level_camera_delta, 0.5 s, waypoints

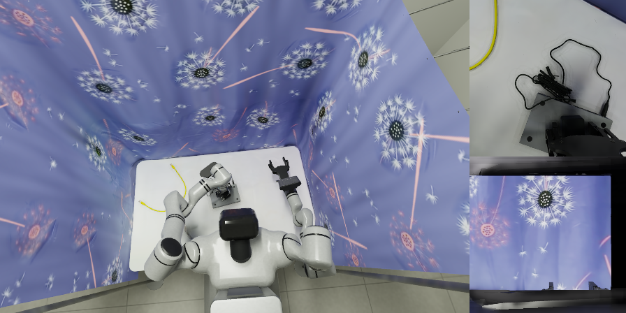R 213 1167 468, -22 26 94, 97 0 23, 66. L -68 1275 333, 1 100 0, 82 -1 57, 58. Camera 1324, -1 92 39, 100 1 0

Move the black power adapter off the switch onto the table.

L499507501499500500470
